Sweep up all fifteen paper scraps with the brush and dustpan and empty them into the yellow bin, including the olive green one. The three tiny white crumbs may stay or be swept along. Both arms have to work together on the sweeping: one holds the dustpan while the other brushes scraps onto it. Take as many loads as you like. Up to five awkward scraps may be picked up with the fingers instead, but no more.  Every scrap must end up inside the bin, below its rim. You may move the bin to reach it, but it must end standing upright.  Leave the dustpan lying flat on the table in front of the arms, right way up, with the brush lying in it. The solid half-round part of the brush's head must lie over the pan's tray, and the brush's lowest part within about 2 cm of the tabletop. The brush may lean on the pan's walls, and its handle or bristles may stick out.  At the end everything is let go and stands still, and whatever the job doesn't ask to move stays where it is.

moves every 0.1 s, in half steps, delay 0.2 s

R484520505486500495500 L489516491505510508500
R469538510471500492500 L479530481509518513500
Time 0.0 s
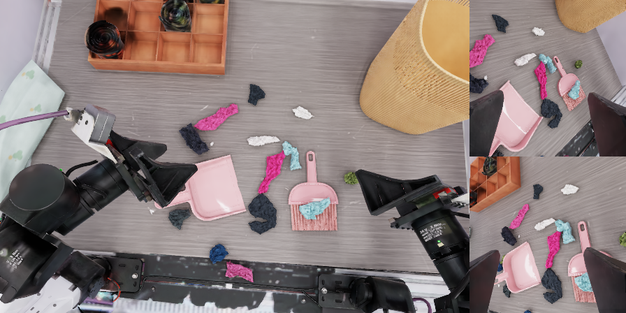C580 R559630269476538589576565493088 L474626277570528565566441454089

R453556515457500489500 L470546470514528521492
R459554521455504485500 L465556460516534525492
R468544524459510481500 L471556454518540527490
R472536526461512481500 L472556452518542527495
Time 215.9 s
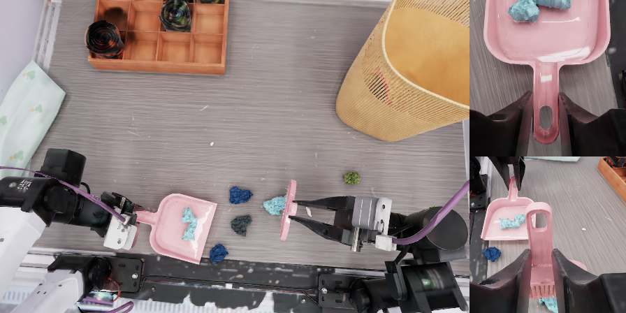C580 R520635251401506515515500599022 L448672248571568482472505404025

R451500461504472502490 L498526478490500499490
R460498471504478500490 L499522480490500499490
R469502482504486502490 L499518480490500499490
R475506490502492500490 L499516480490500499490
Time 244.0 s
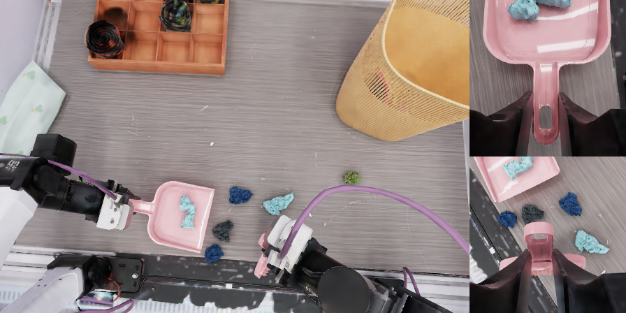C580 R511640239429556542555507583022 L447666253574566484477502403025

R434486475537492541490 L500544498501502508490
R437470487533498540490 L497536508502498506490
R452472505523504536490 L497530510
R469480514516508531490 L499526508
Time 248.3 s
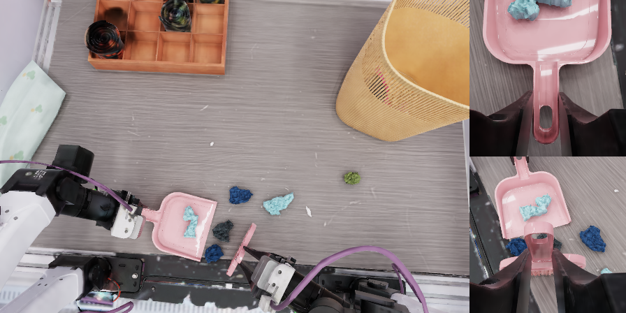C580 R500652233416530546548499588022 L447677251570569481474500404025

R498514502
R500520502
R500524502
R502528502
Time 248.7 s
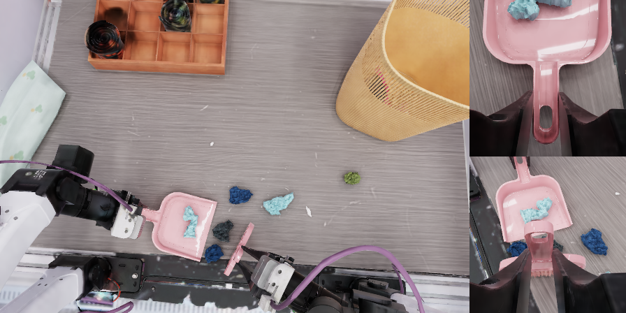C580 R499652233416528546548500588022 L447677251570569481474500404025

R504532500498502494490
R500500500500500500490
R500500500
hold
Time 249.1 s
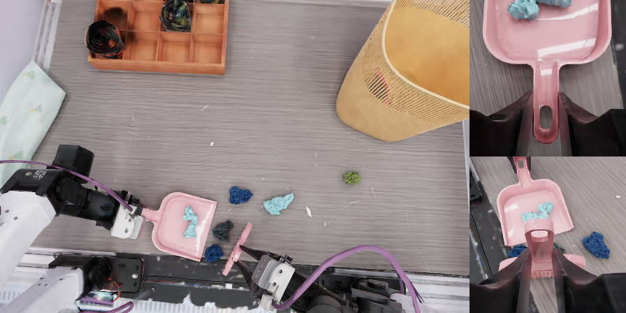C580 R499653233415526546548501588022 L447677251570569481474500404025

hold
R494494498500498500490 L500502494
R488484495 L497504486
R481482493502492502490 L497504486
R473480494502486502490 L499504486
R464478499502482504490 L499502490
R456478501502476504490 L499502492
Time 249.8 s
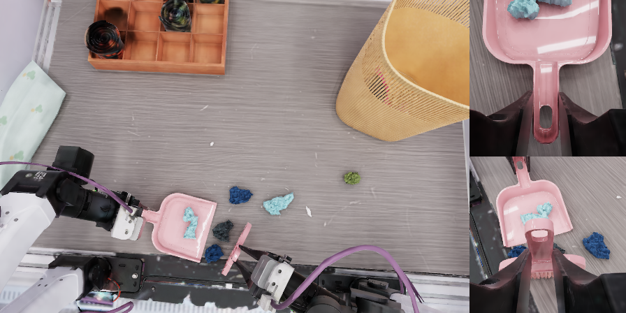C580 R498652233415526545547500588022 L447677250570569481473500404025

R450476504504474506490 L499502492
R446476504504474506490 L499502492
R444476504504474506490 L499500492
R442476506504474506490 L502500494
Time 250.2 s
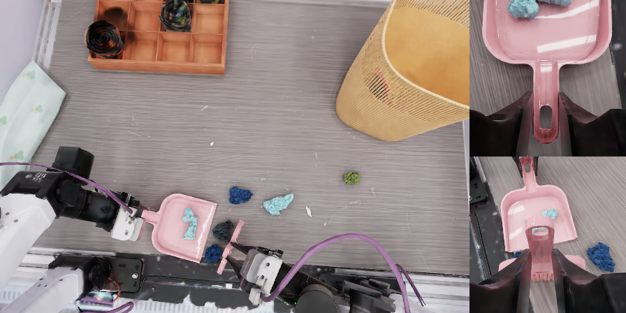C580 R493653235411526538540500592022 L447678250570569481473500404025

R446478506502476504490 L502498496
R450482508502478504490
R458484507502482502490
R461482509502484502490
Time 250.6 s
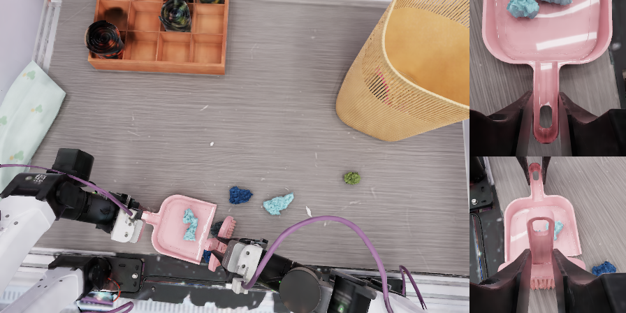C580 R486653237409528530531500595022 L447678249570569481473501404025

R467478508504490504490
R471474510504496506490
R469472508504498506490
R463468511505498508490
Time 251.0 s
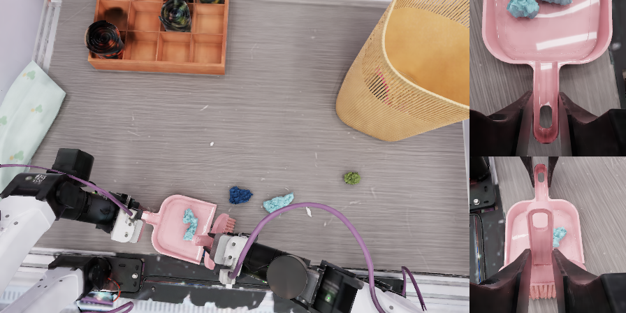C580 R483655239408530526527500596022 L447678249570569481473501404025

R459468513505500508490
R457468515505500508490
R463468511502500506490
R467466508502500504490
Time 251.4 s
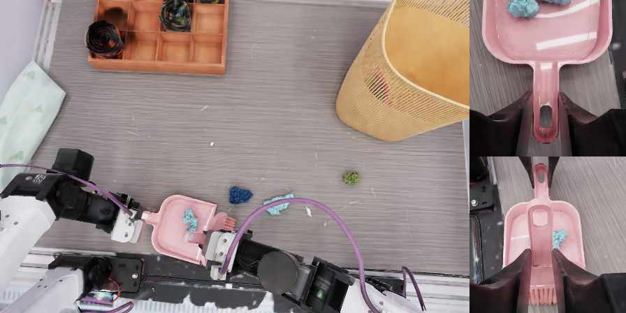C580 R480656240409532525527501596022 L447678249570569481473501404025

R478452504502498502490
R488440499500498498490
R490416499502498504490
R492398499505500512490
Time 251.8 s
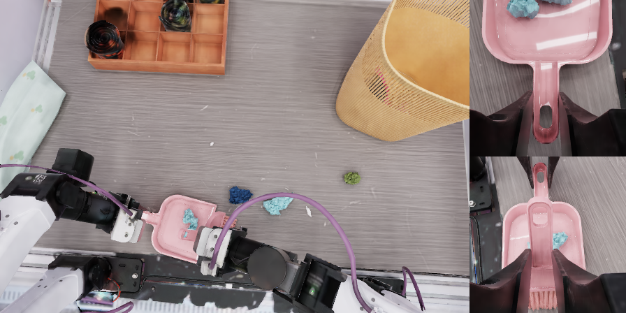C580 R478655241410536525527501596022 L447678249570569481473501404025

R492388501507500518490
R492388501507500518490
R519412509507500514490
R547436519505502510490
